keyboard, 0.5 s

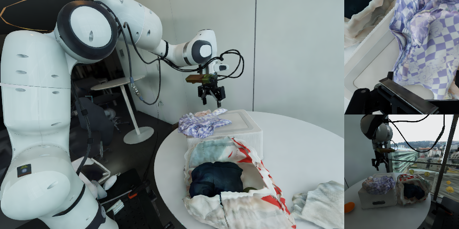R 152 288 687, -1 100 -3, -60 2 80, 87. Camera 564, -8 39 92, 98 20 0

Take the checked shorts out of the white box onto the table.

> f53
